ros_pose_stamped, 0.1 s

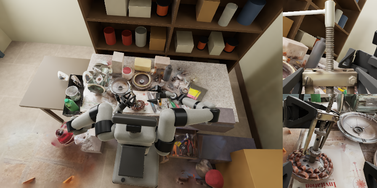R 354 -65 148, 2 95 -31, 100 -2 0, 89. L 349 61 150, 69 -63 35, -72 -54 44, 64. Camera -199 -32 1178, 48 2 -88, 7 -100 2
right_pose: {position: {x: 0.3540, y: -0.0653, z: 0.1479}, orientation: {x: -0.578, y: -0.565, z: -0.422, w: 0.411}}
right_gripper: {position: 0.0891}
left_pose: {position: {x: 0.3487, y: 0.0607, z: 0.1500}, orientation: {x: 0.565, y: -0.071, z: 0.671, w: 0.475}}
left_gripper: {position: 0.0637}

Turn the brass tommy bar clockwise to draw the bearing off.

right_pose: {position: {x: 0.3541, y: -0.0652, z: 0.1479}, orientation: {x: -0.578, y: -0.565, z: -0.422, w: 0.411}}
right_gripper: {position: 0.0900}
left_pose: {position: {x: 0.3502, y: 0.0610, z: 0.1518}, orientation: {x: 0.562, y: -0.074, z: 0.673, w: 0.475}}
left_gripper: {position: 0.0229}
